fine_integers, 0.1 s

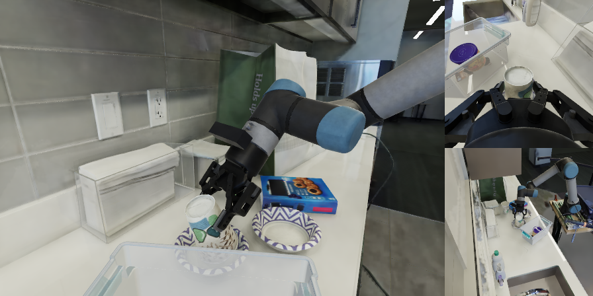R 605 226 107, 18 64 -75, 96 -29 -1, 68. Camera 340 507 365, 61 -73 -31, -77 -64 0
60529,22647,10690,-20827,-15497,-7818,6806

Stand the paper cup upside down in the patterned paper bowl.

60476,22263,10469,-20279,-14354,-9328,6800
